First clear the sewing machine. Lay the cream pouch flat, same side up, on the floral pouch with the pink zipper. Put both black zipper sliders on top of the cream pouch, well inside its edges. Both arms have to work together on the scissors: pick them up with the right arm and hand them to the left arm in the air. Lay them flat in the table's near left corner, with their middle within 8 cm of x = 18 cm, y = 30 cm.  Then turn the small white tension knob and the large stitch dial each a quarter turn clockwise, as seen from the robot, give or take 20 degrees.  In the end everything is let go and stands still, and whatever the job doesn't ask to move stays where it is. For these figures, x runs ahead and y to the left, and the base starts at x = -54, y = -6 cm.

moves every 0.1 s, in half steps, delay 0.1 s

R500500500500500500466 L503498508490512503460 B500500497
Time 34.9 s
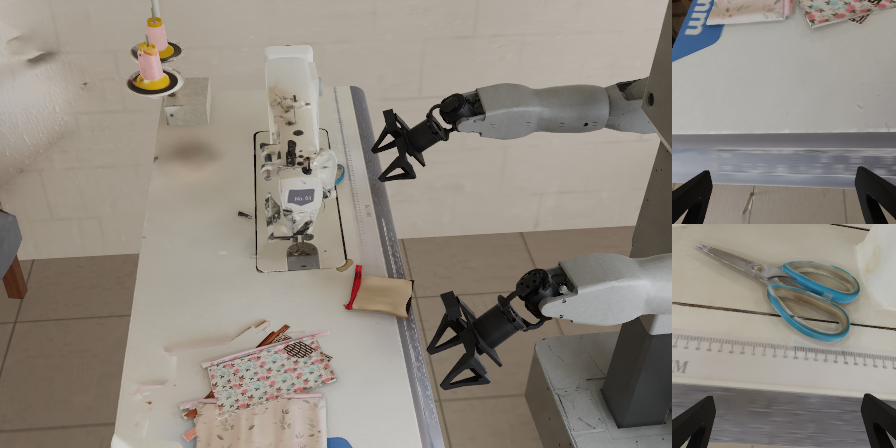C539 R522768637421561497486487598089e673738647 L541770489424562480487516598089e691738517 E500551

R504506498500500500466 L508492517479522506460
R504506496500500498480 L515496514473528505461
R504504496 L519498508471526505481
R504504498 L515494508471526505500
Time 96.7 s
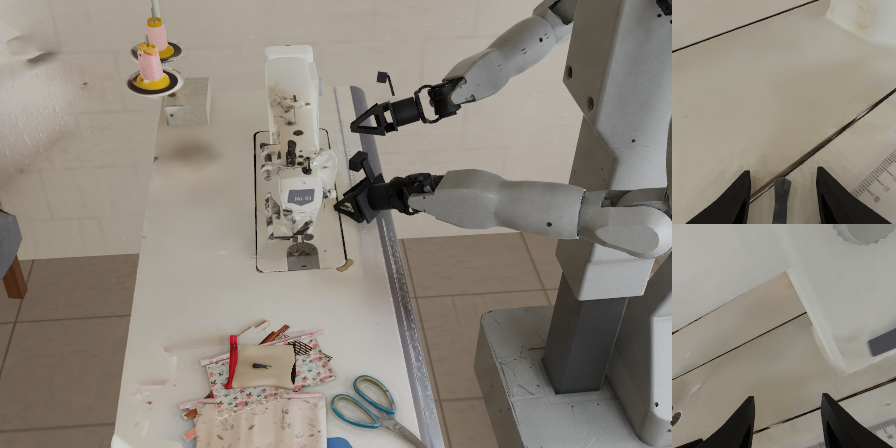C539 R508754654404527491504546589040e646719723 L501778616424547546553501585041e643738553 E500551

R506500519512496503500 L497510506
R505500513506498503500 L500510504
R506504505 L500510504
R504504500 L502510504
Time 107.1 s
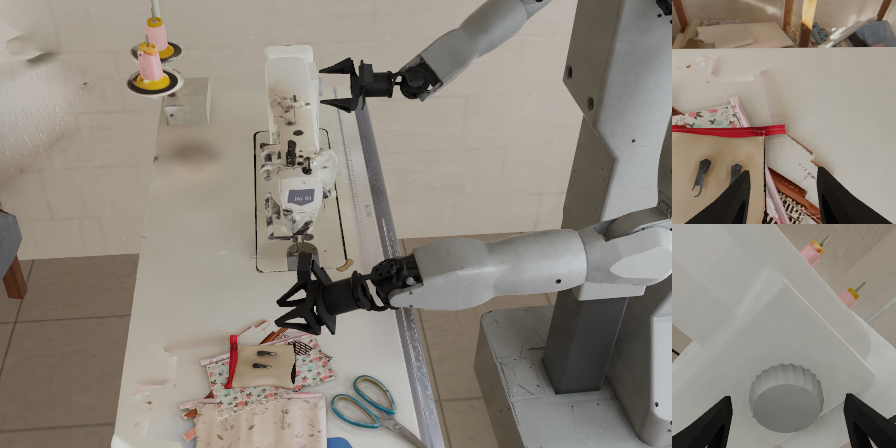C539 R490740677400500492495430571068e631706737 L474760515409540508505492599041e631733529 E500551

L544494557517492510500
L544496557517492508500
L546500559517492508500
L543496561519492508500
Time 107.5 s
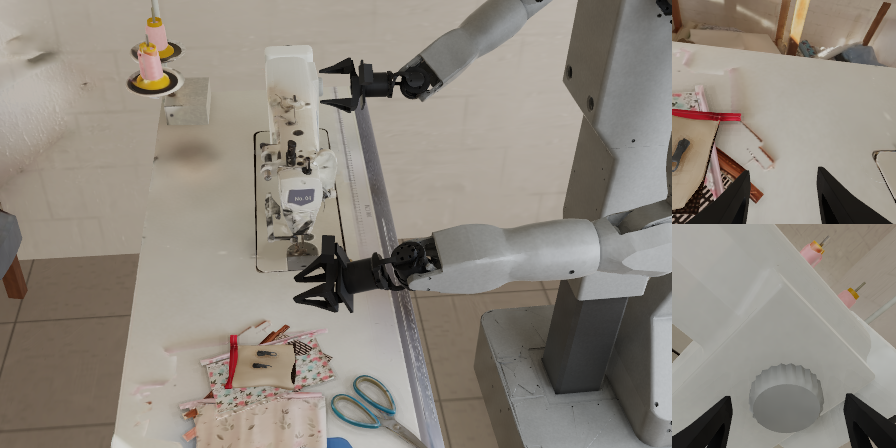C539 R490740677400500492495430571068e631706737 L481758527406533508502481598041e640737540 E500551

L543496561519492508500
L544494559517492508500
L544496557517492508500
L544496557517492508500
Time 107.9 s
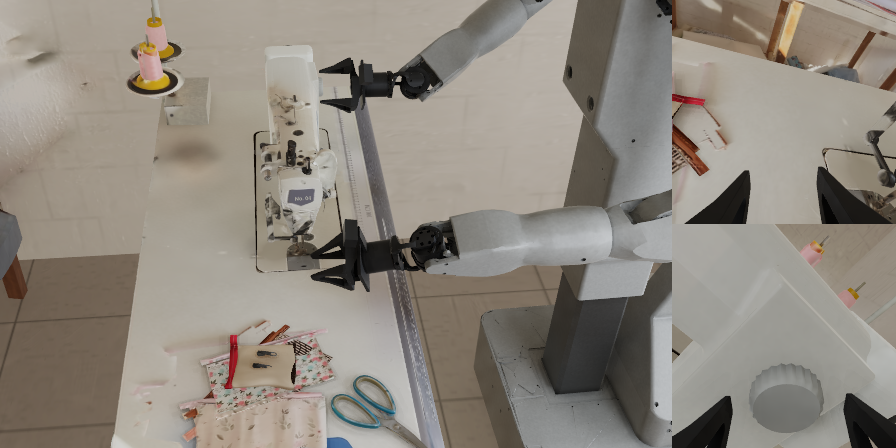C539 R490740677400500492495430571068e631706737 L489755539404526507499469595041e649739552 E500551

L544496559519492508500
L544496559519492508500e553498534
L543496563517492508500e552498522
L544496559515494508500
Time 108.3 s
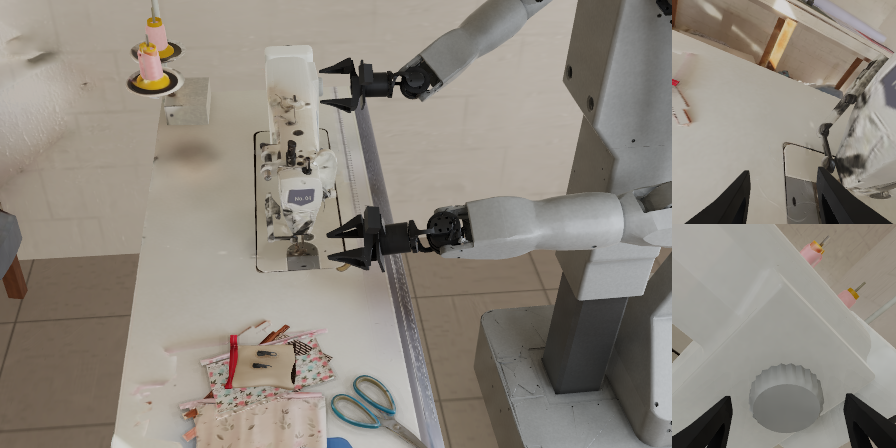C539 R490740677400500492495430571068e631706737 L496753552402518505496456590041e658739562 E500551

L543498547515490506500
L540498555519490506500e544494521
L537496567519492508500e539496508
L535496564515494508500
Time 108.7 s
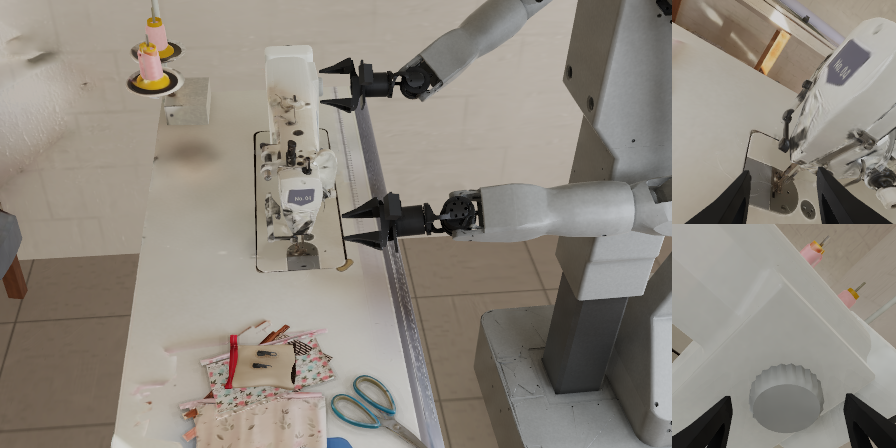C539 R490740677400500492495430571068e631706737 L503751565401511501495445584041e666738567 E500551

Re500500500 L522504519508494503500e521500488
L517504530512494503500e513500487
Re500500500 L509500525506498505500e505502470
Re500500500 L504502500e500504462
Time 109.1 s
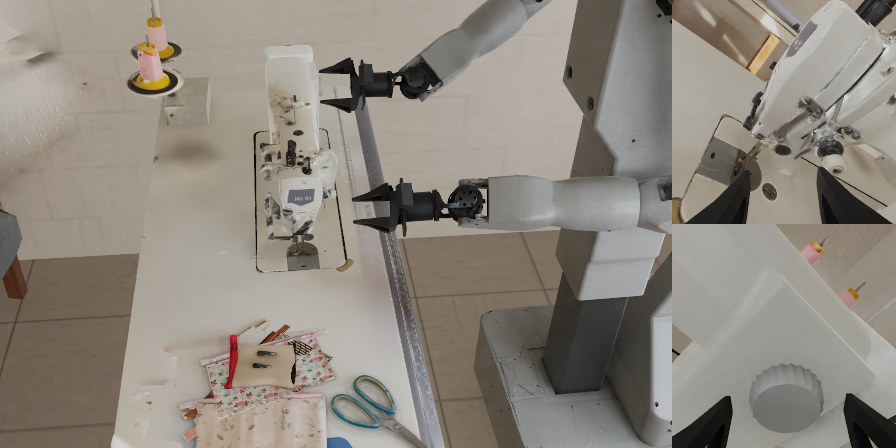C539 R490740677400500492495430571068e631706737 L507750574400507498494439579041e670737567 E500551

L508502521506496503500
Re500500500 L507502513504496502500e500502478
Re500500500 L503504506e496504463
L499502530508498503500
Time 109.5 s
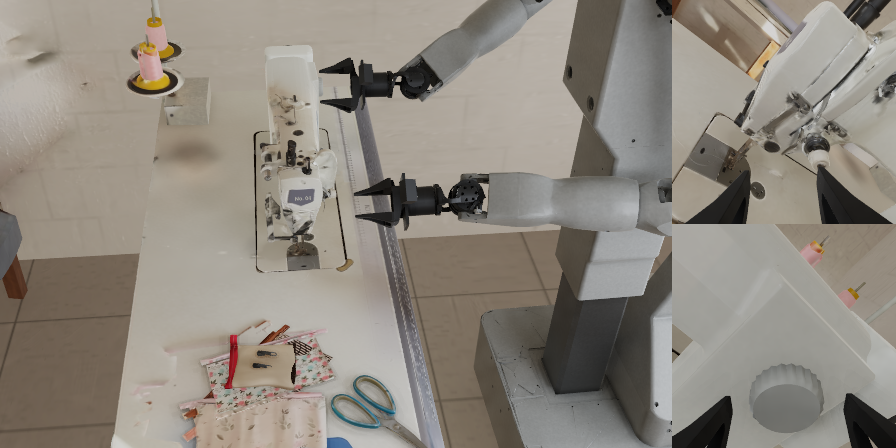C539 R490740677400500492495430571068e631706737 L509749578400505497494436576041e670738564 E500551

Re500500500 L495500508504494504500e486502480
L493504529510496503500e484502498
L494500532506500505500
L480502516506496503500
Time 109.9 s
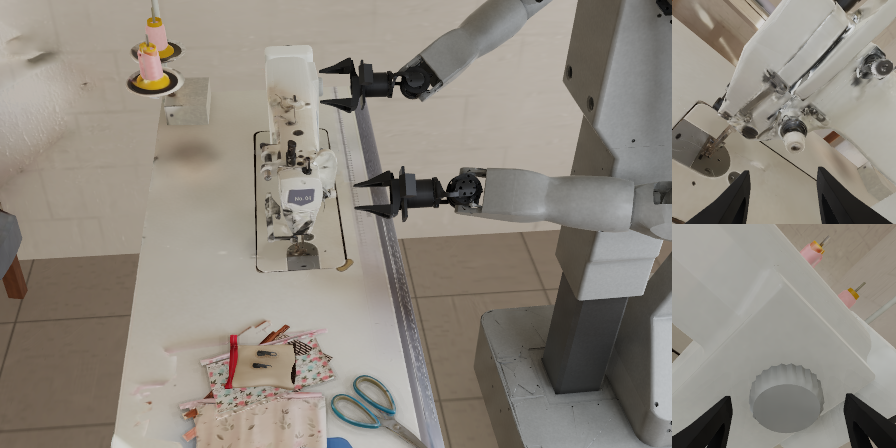C539 R490740677400500492495430571068e631706737 L508749584400502495495432573041e668738561 E500551

L470502515506496503500
L466498518506496503500e458504493
L479494510e468504478
L482498500
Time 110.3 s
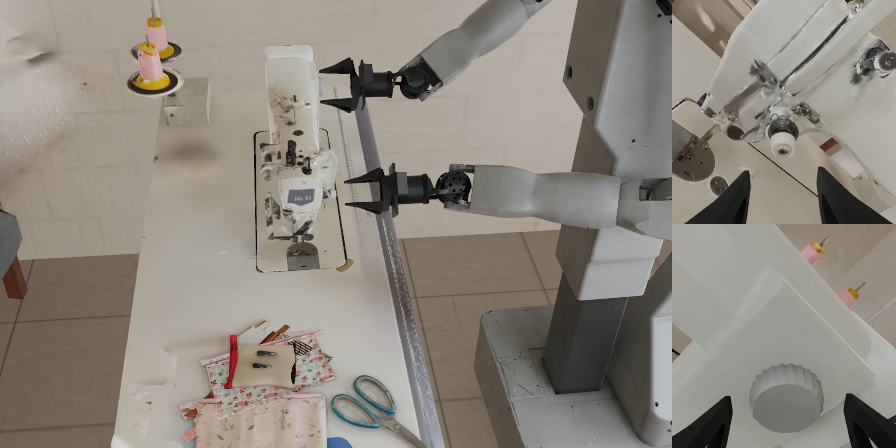C539 R490740677400500492495430571068e631706737 L503749588400500493495429570041e662738564 E500551

L482504482
L483508488
L483502492e478502477
L483500492e477502475
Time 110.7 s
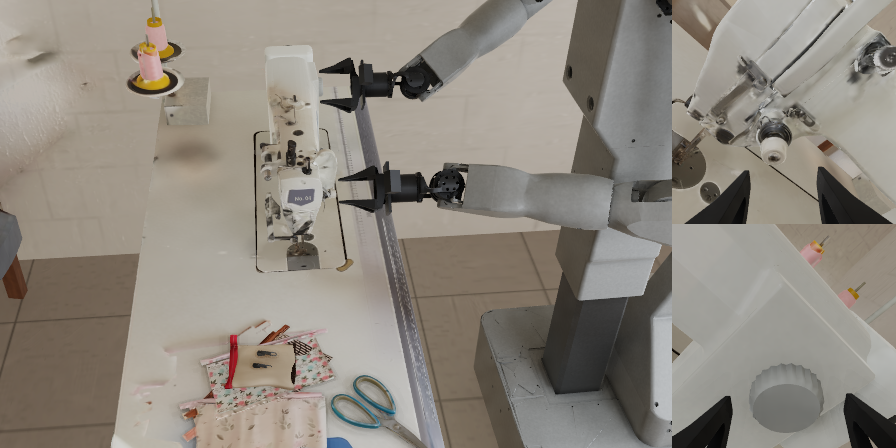C539 R490740677400500492495430571068e631706737 L500750588400500493495429570041e659739562 E500551

L483500490
L485502490
L491504493
L496504496
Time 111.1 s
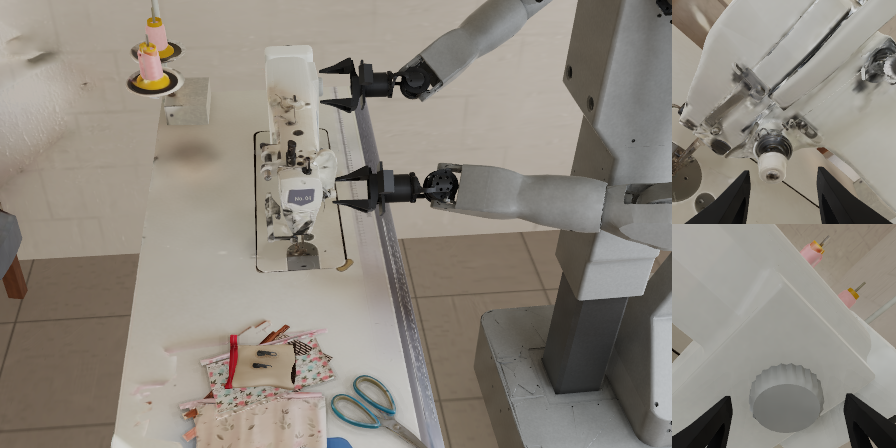C539 R490740677400500492495430571068e631706737 L497749588400500493495430571041e655739559 E500551

L500504496
L501504494
L501504494
L500502496
hold
R500500500500500500470 L500502498500500500471
R500500500500500500470 L500500498500500500471
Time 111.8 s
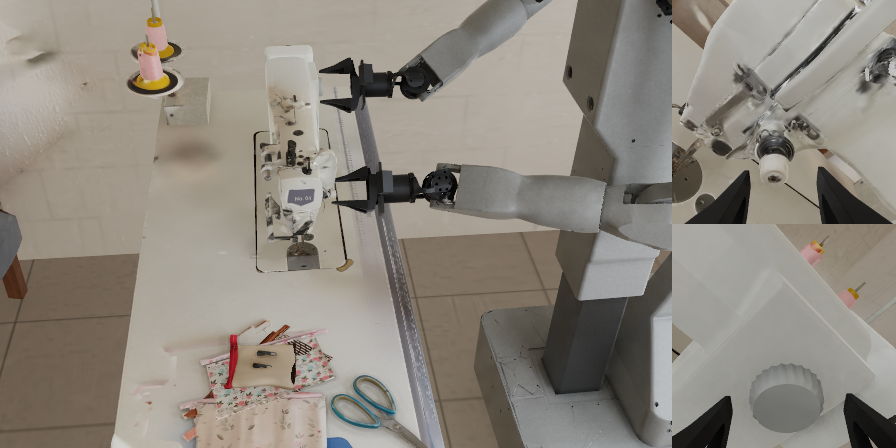C539 R490740677400500492495430571062e631706737 L497749588400500493495429571035e655739559 E500551

R500500500500500500483 L500500498500500500483
L500498502500502502495
L500498502500502502495
L500498502500502502495
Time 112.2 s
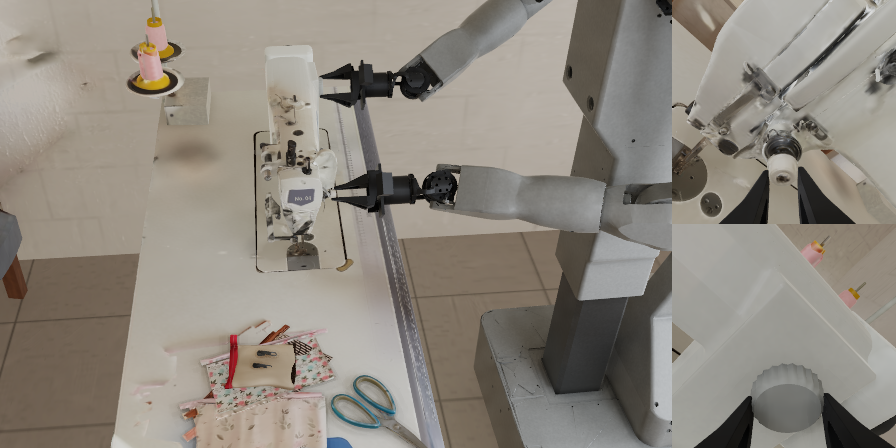C539 R490740677400500492495430571042e631706737 L497750587400501492493429570018e655739559 E500551

R500498502500500502507 L500498502500500500505
L500500500
R500500502470500499500 L500502500470500497500
R500500502440500495500 L500504498438500495500
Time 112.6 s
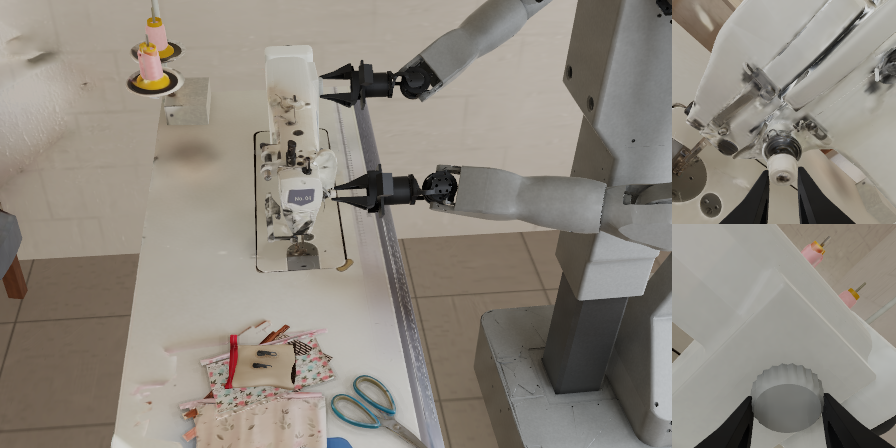C539 R490740677400500492494432573042e632707736 L497750587400501492494432573018e654739558 E500551

R500498502428500494500 L498500496428500496500
R502500502428502494500 L498498496428500496500
R502500502428502496500 L498498496428500496500
R502500502428502496500 L498498498428500496500
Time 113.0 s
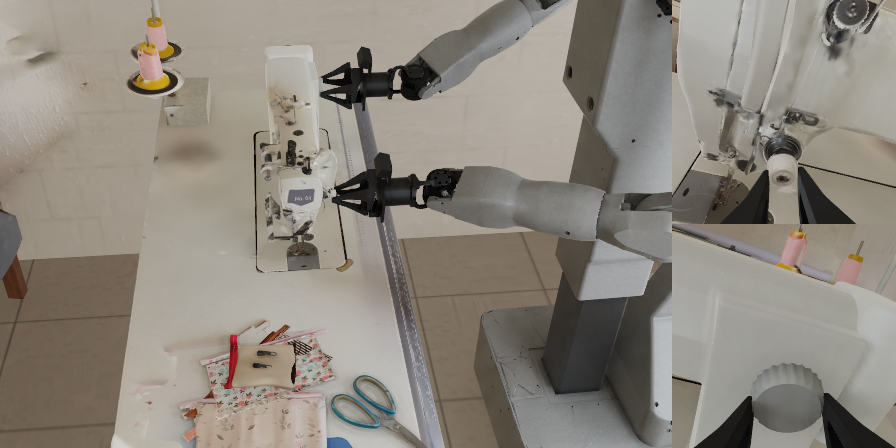C539 R490740676400500492492477597042e636712732 L497751586400501491491477597018e651739549 E500551

R502500502428502496500e533538457 L498496500428502494500
R502500504428502494500e536540452 L498496500428502494500
R502502504426502494500 L498500502428502494500
R502502502426502496500 L498498502428502496500
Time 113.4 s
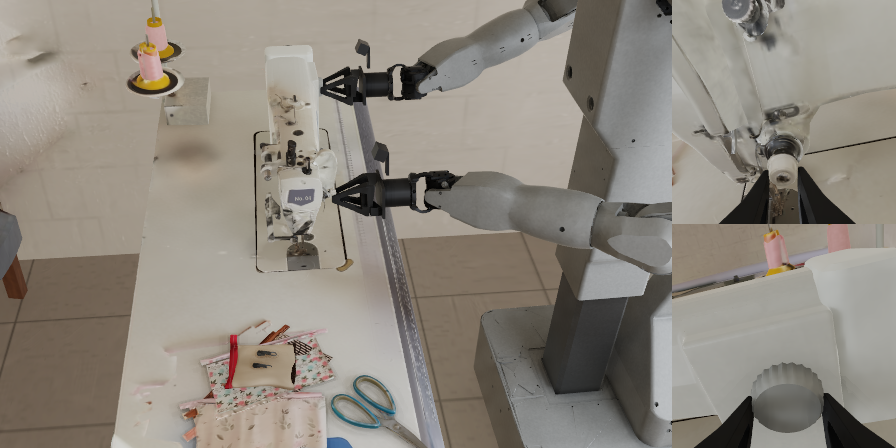C539 R490740676400500491492530595042e642719724 L497751585400501491492530595018e647738539 E500551

R502502504428504494500 L498498502430502496500e474490463
R501502506430504494500 L498496504430502496500e472488463
R502502504458502497500 L497496506460500498500
R502502504488502499500e510512479 L497496506490502499500
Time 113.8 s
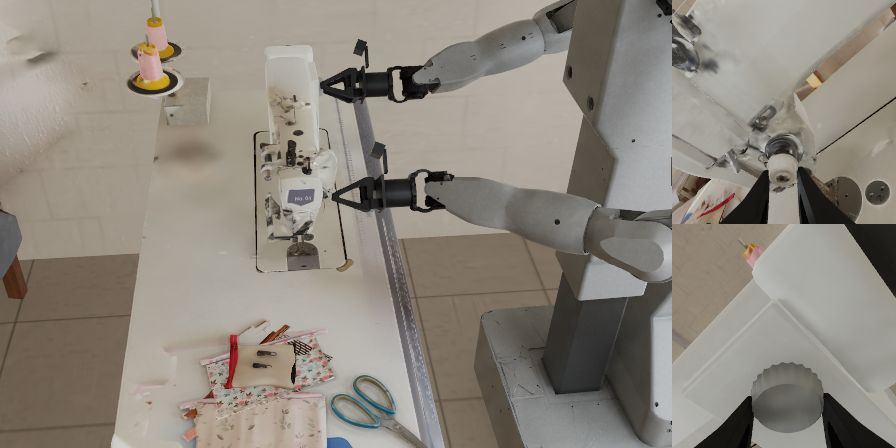C539 R490740676400500491493569572042e646724716 L497750585400500491493570571018e642736532 E500551

R502502504e505504492 L497496508
R499500506 L497498508
R499502506 L497498508
R501502506 L497498508
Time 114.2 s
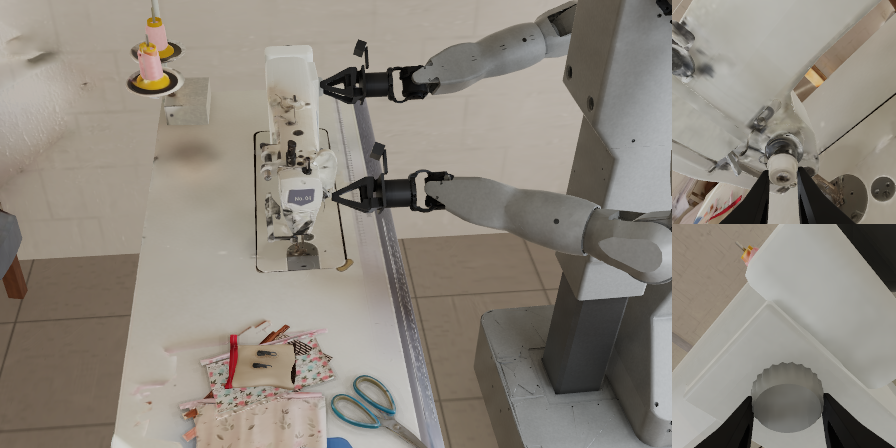C539 R490740676400500491494573568042e647725714 L497750584400500491494574567018e641735530 E500551

R502500504 L497498508
R500500504 L497498508
R500498504 L497498508
R500500504 L497498508
L497498508
L497498508
R500500502500502500528 L497498506502502500525
R500500502500502500528 L499498506502502500525
R501500494500498500517 L500494502500498502516
R501502492 L502498496
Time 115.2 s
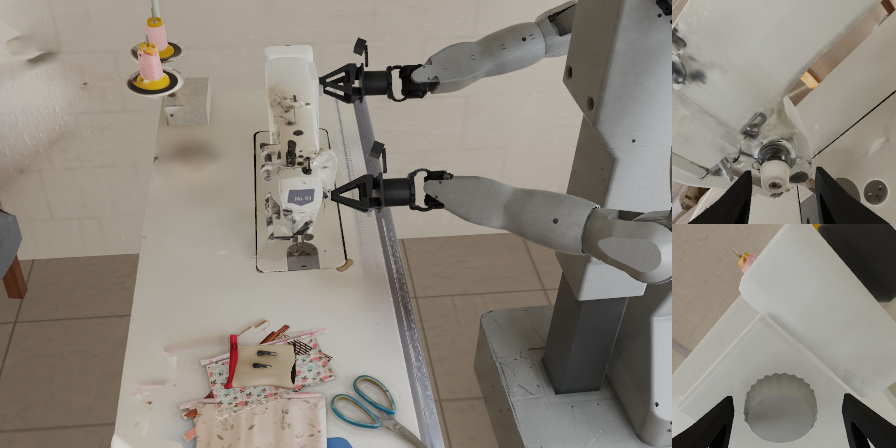C539 R490739678400500494495573568067e647725714 L497750586400501493496573568040e641735530 E500551

R501502494 L502500498
R501502494
hold
R524500501 L524502499
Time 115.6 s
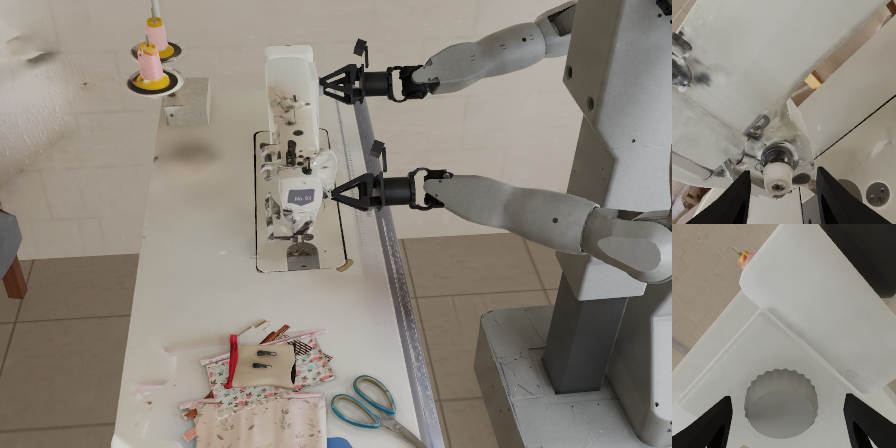C539 R490740677400500493495573568068e648725714 L497750586400500492495573568041e641735531 E500551

R542500503 L542500501
R550502502 L550504504
R532510504 L532510500
R524504503 L525506497
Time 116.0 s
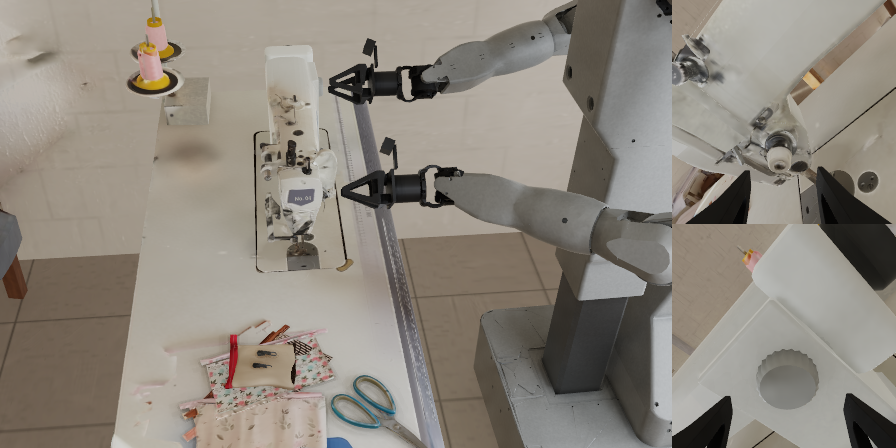C539 R495739677400499493495573568068e652724715 L502749587400500492494573568041e645736530 E500551

R522496504 L523502497
R522492504 L523500497
R522500504 L522506499
R520504502 L520506498
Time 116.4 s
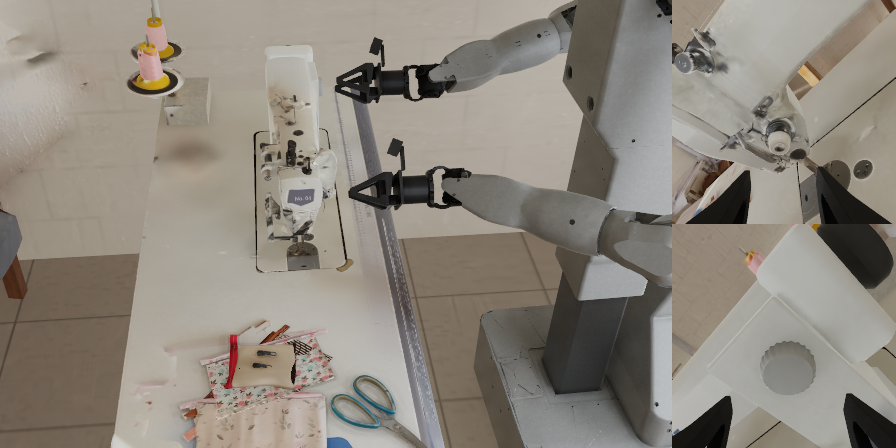C539 R500739677400500493495573568068e656723716 L506750587400500492494573568041e648736529 E500551

R518500502 L518502498e524502503
R516496504 L518500498e524502505
R516496504e517500496 L520504498
R510498501e513502493 L512504501
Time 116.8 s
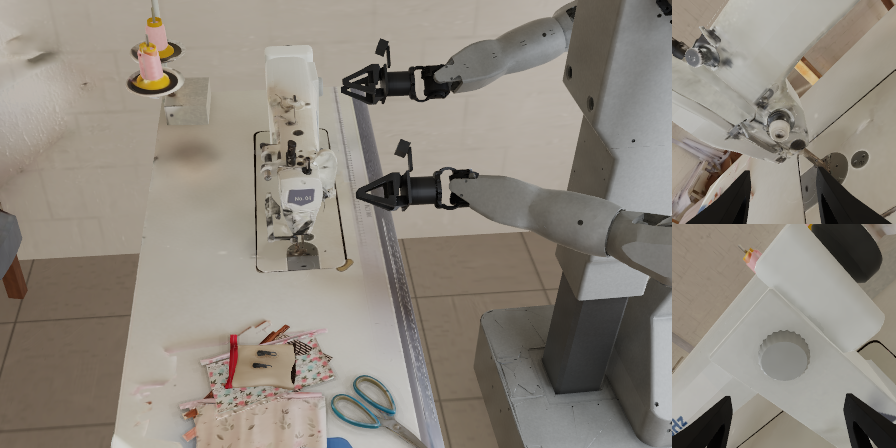C539 R503740678400500493495573568068e659722717 L510750587400500492494574567041e652736529 E500551

R504500500 L504502498
R502500496
hold
hold
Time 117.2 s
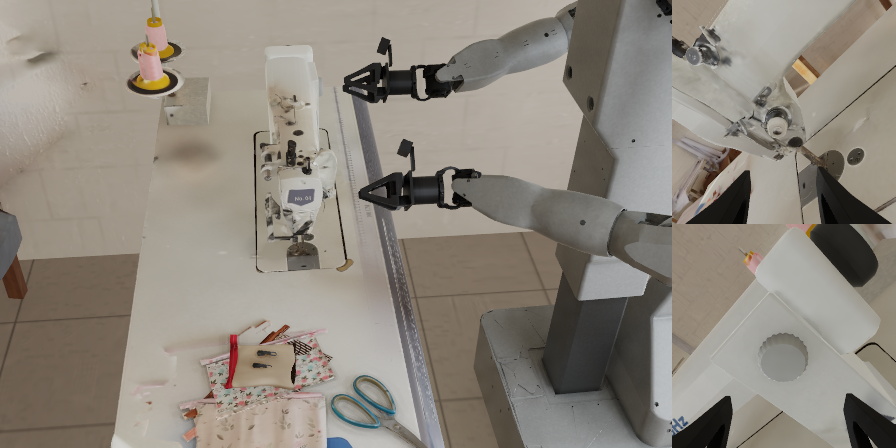C539 R504739678400500493495573568068e660722717 L511750587400500492495574568041e653736529 E500551

hold
hold
hold
hold
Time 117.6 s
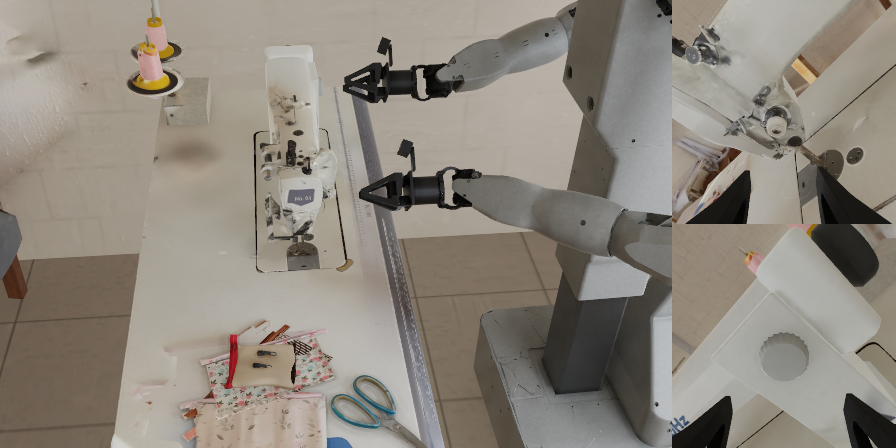C539 R504739678400500493495573568068e660722717 L511750587400500492495573568041e653736529 E500551

hold
hold
hold
hold
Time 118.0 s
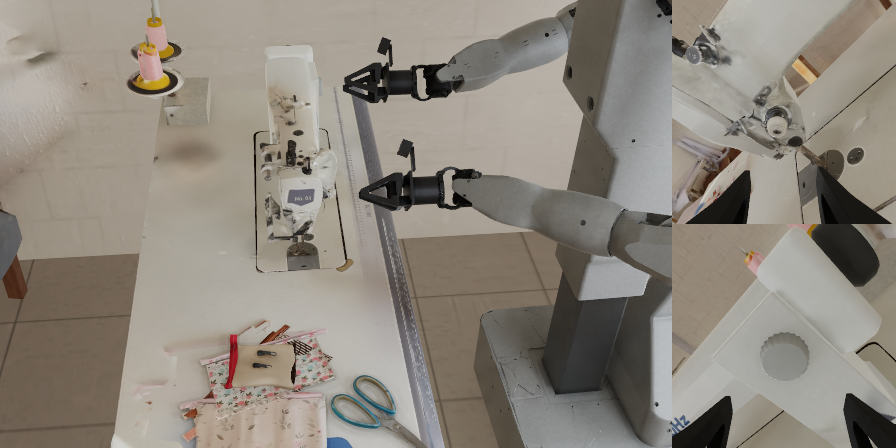C539 R504739678400499493495573568068e660722717 L511750587400500492495574568041e653736529 E500551

hold
hold
hold
hold
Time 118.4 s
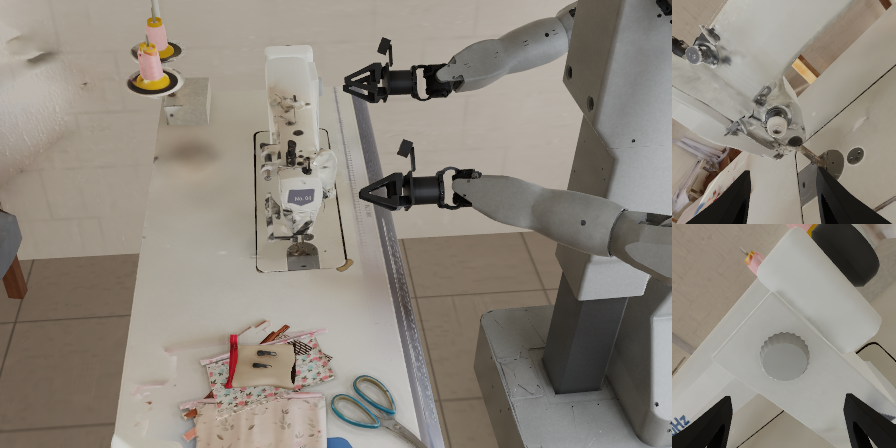C539 R504739678400499493495573568068e660722717 L511750587400500492495574568041e653736529 E500551

done
